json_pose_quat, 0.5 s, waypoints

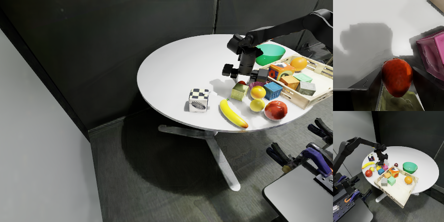R 507 -12 34, 15 -18 -97, -78 -63 -1, 36. Camera 42 543 527, 68 -22 -70, -41 -91 -10
{"arm": {"position": [0.507, -0.012, 0.034], "rotation": [0.048, 0.895, -0.430, 0.106], "gripper": 0.036}}

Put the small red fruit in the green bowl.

{"arm": {"position": [0.507, -0.013, 0.053], "rotation": [0.048, 0.896, -0.429, 0.107], "gripper": 0.000}}
